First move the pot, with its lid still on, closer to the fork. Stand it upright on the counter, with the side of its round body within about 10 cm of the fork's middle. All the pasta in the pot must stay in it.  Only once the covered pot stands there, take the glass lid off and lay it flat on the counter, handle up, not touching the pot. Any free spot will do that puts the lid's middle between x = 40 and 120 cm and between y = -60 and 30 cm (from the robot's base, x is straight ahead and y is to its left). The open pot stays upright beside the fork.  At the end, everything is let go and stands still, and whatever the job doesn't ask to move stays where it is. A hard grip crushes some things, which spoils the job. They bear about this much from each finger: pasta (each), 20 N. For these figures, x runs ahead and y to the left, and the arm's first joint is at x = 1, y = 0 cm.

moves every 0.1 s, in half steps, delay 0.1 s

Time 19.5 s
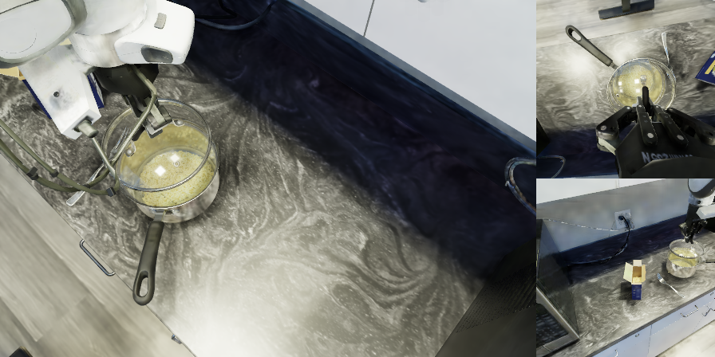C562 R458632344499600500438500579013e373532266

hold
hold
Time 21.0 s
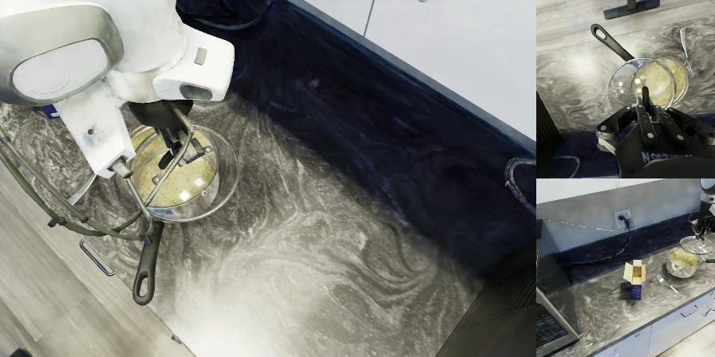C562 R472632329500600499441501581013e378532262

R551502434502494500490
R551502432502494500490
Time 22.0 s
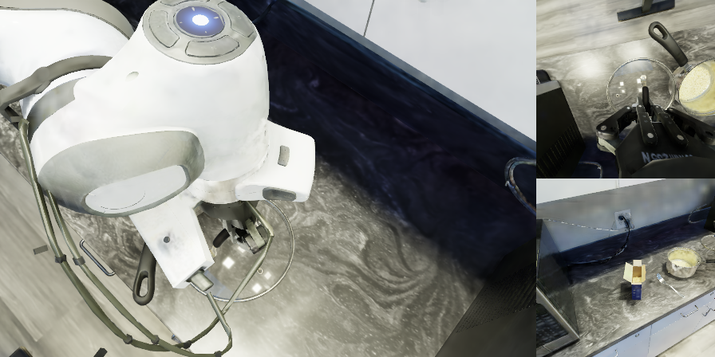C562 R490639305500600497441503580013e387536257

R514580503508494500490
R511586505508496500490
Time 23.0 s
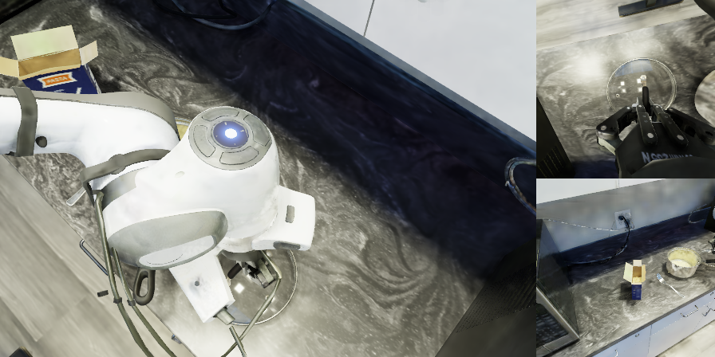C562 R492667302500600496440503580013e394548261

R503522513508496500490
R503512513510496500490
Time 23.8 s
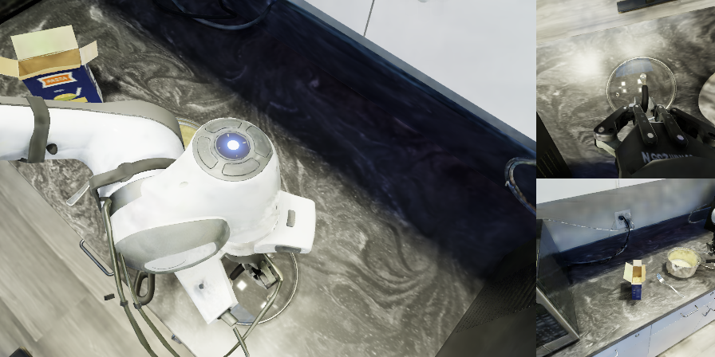C562 R493669304500600499439501579033e395549261

R496496501502498500516
R496484501502500500507
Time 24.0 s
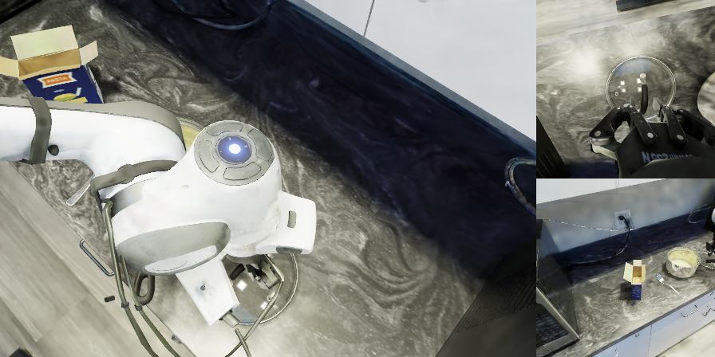C562 R493669304500600500439500579050e395550261

R496456499
R494426499
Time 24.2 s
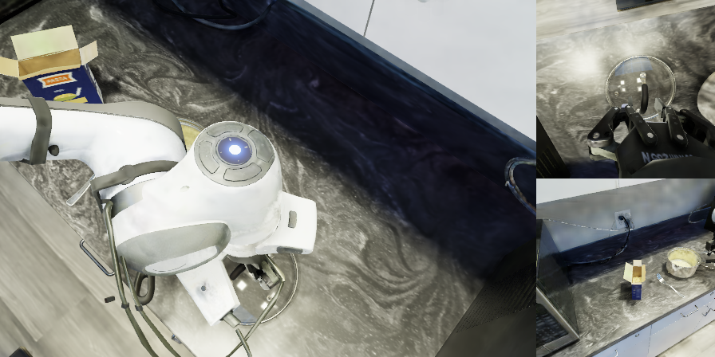C562 R493668305500600500439500579049e395549261

R493390496
R485366492
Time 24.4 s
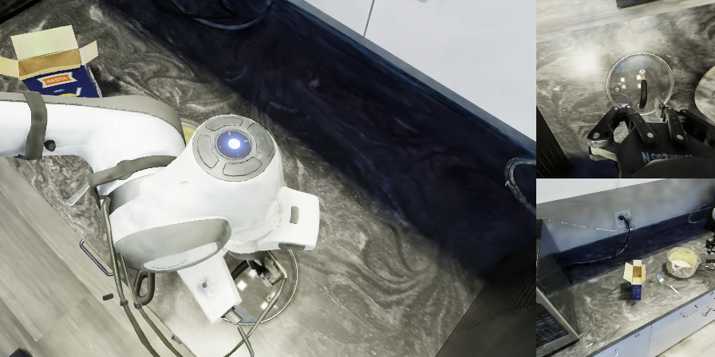C562 R495663306502600502439500579049e394547260

R482364488495500505500
R482372481493500504500
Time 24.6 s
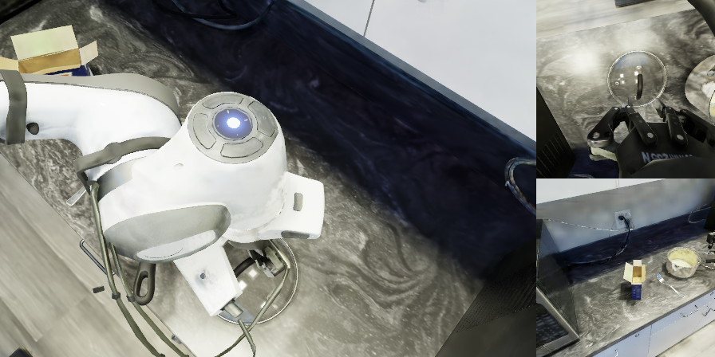C562 R495656307501600503439498579049e393544259

R481406477491500504500
R483434475489502503500
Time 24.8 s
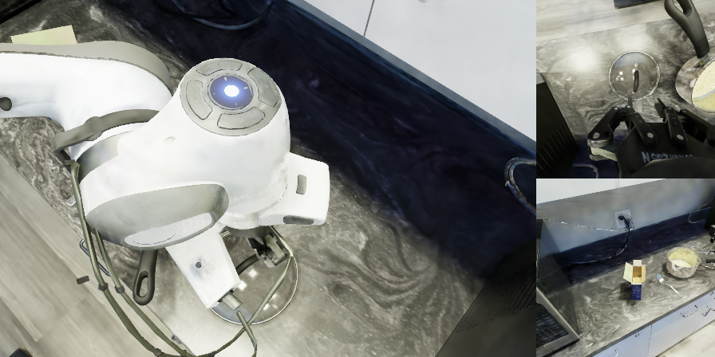C562 R495644307501600505438497579049e391540257

R483466475489502503500
R485486476489502503500
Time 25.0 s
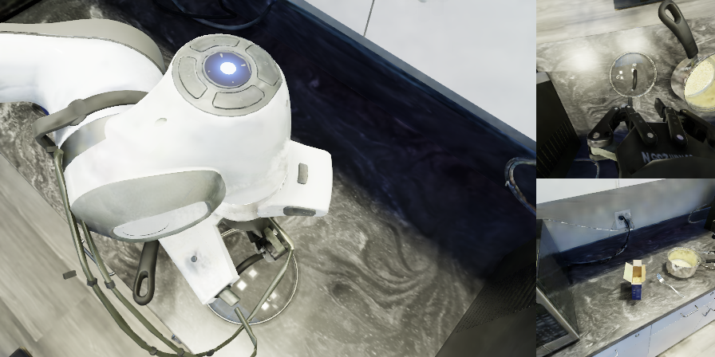C562 R494640307500600505438497578049e390538256

R487494476489502502500
R487496476489502502500
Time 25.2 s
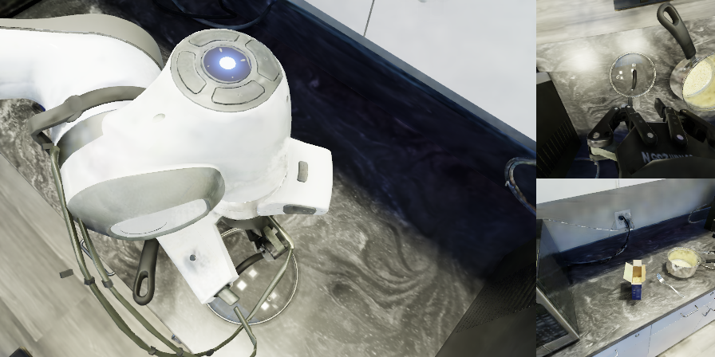C562 R494640307500600505438496578049e390538256

R487496476489502502500
R487496476489502502500
R488494481491504502500
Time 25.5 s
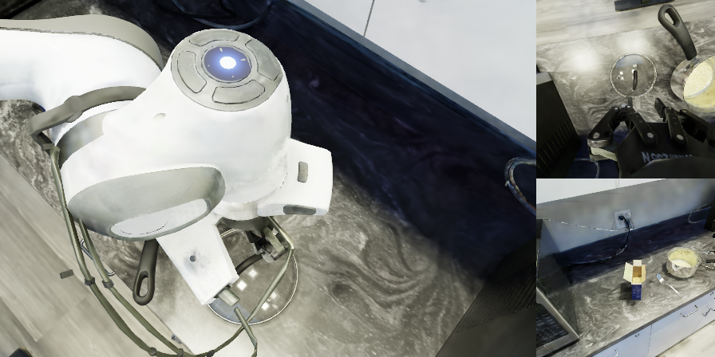C562 R494640306500600503438497578049e390538256

R489494487494504501500
R491494496
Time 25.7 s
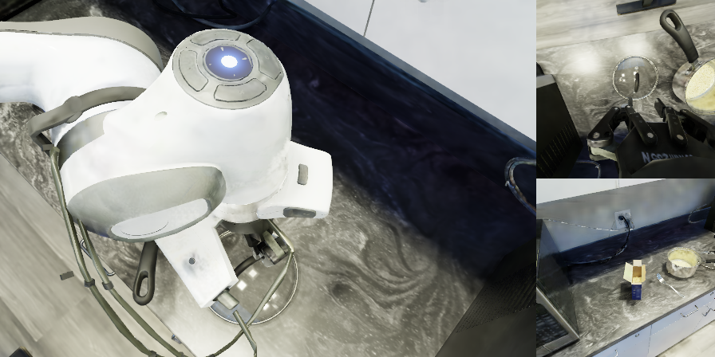C562 R494640304500600501438499579049e389537256

R492496498
R494498501
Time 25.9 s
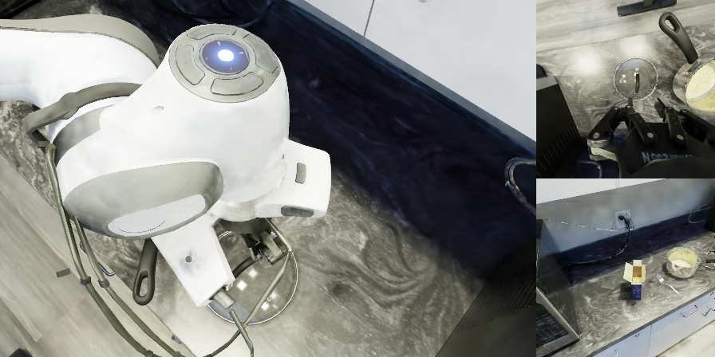C562 R493640304500600500439500579049e389537256

hold
hold
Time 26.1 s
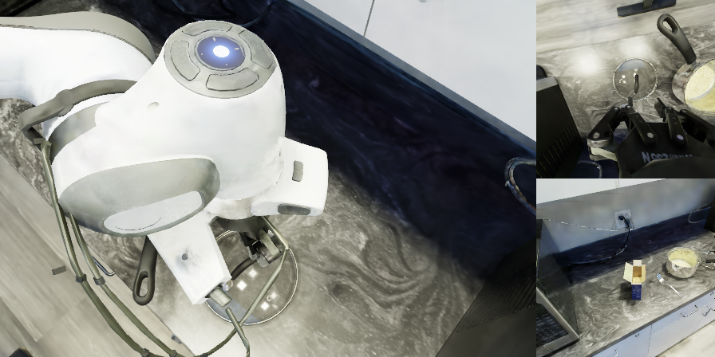C562 R492640304500600500439500579049e389537256

hold
hold
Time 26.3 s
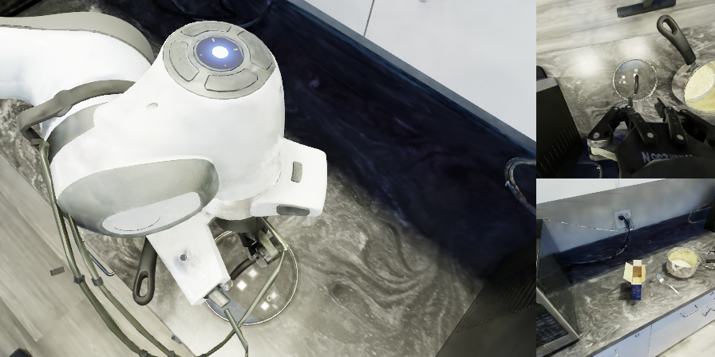C562 R492640304500600500439500579049e388537256

hold
hold
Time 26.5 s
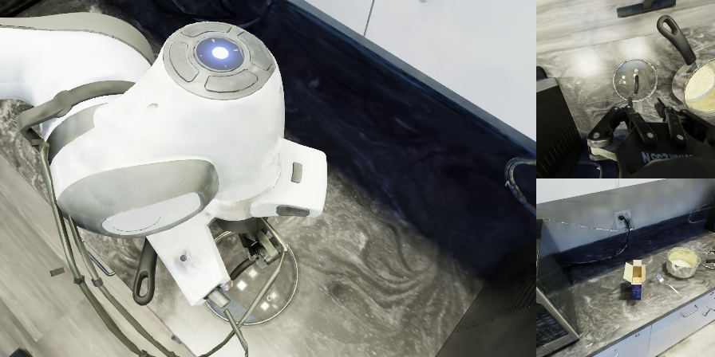C562 R492640304500600500439500579049e388537256

hold
hold
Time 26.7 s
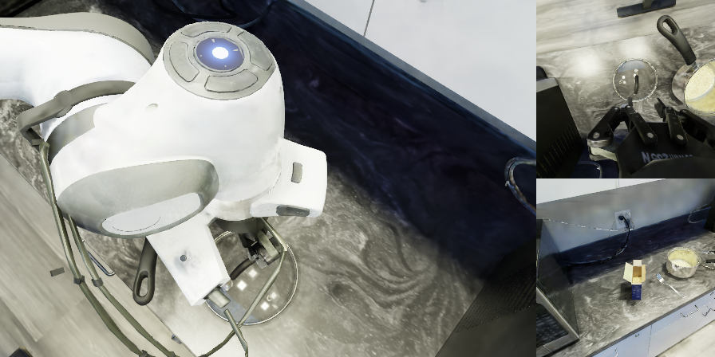C562 R492640304500600500439500579049e388537256

hold
hold
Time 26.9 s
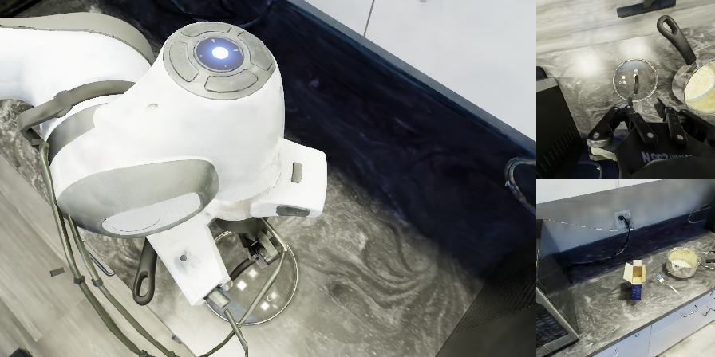C562 R492640304500600500439500579049e388537256

hold
hold
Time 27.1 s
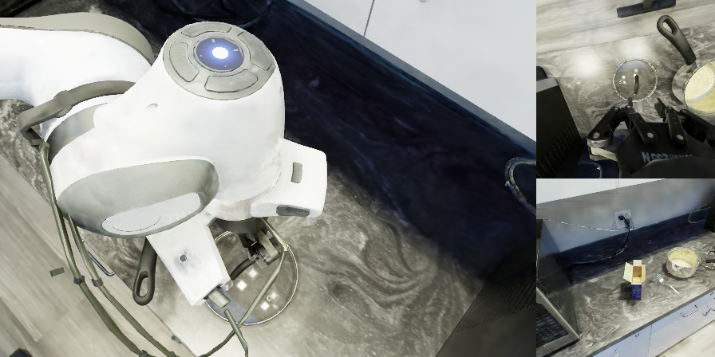C562 R492640304500600500439500579049e388537256

hold
hold
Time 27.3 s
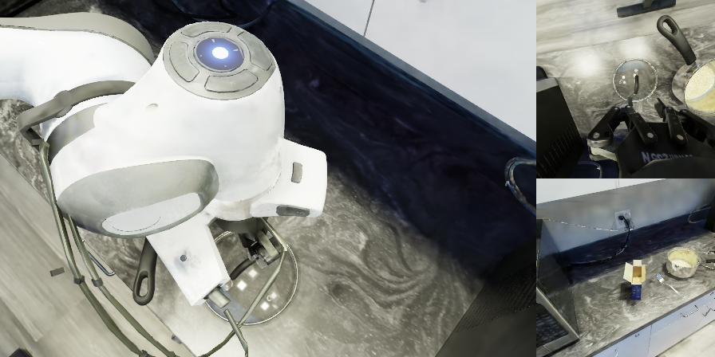C562 R492640304500600500439500579049e388537256

hold
hold
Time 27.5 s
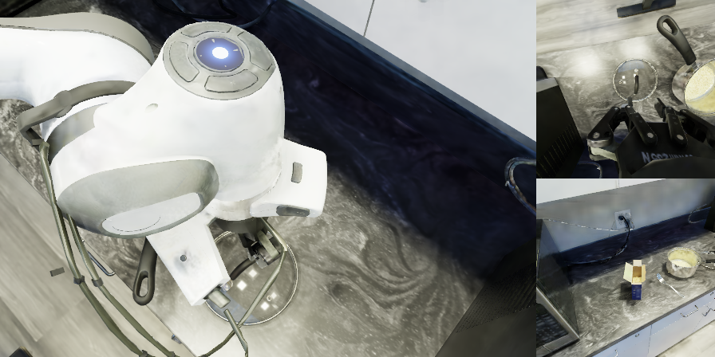C562 R492640304500600500439500579049e388537256

done
